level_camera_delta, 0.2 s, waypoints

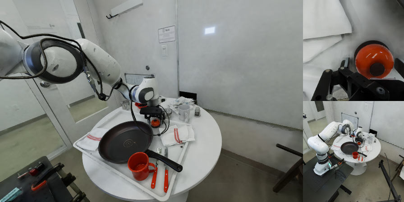R -37 506 655, 0 100 0, -96 0 30, 89. Camera 517, -6 44 90, 99 14 0

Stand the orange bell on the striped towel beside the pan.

R498499494500500500500
